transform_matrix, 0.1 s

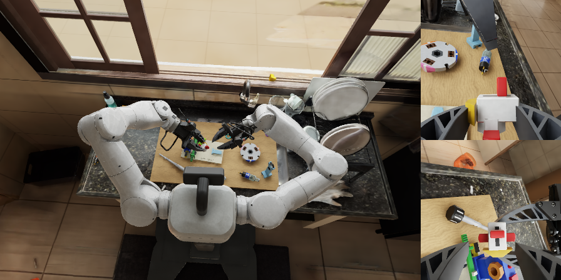R 323 -37 239, -30 79 -53, 34 61 72, 42. L 318 25 206, -28 -77 -57, -96 18 23, 42. Camera -178 -25 1209, 47 2 -88, 6 -100 1
right matrix: -0.892 0.337 -0.300 0.323 -0.039 0.605 0.795 -0.037 0.450 0.721 -0.527 0.239; gripper: 0.042
left matrix: 0.077 -0.956 -0.283 0.318 -0.614 0.178 -0.769 0.025 0.786 0.232 -0.573 0.206; gripper: 0.042

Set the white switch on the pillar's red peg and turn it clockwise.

right matrix: -0.892 0.337 -0.300 0.323 -0.039 0.604 0.796 -0.038 0.449 0.722 -0.526 0.238
left matrix: 0.093 -0.954 -0.284 0.319 -0.604 0.173 -0.778 0.019 0.792 0.244 -0.560 0.209; gripper: 0.000
